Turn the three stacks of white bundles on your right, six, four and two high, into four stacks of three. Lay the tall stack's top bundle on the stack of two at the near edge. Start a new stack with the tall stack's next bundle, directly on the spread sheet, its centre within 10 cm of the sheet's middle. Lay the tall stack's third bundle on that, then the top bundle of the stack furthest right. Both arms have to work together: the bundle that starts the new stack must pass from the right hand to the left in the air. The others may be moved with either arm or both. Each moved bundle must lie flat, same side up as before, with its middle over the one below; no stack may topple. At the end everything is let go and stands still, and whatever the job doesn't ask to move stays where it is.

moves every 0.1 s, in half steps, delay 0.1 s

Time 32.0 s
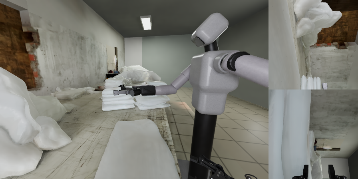C511 R462553530440502580499400501033e581545486 L544578325418500558500400500071e649526323

R502496500
R502496500502500501500
R502494500
R502496500
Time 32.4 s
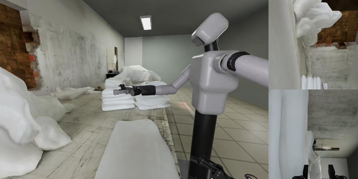C511 R462552530440501580499400501033e581545486 L544578325418500558500400500071e649526323

R502496501
R502498501
hold
hold
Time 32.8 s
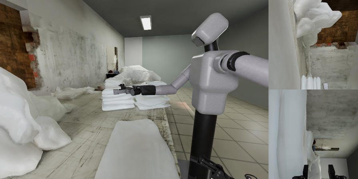C511 R462551530440501580500400500033e581545487 L544578325418500558500400500071e649526323

hold
hold
R500492500488502493511
R500484500477502483511
R496462499475500483519
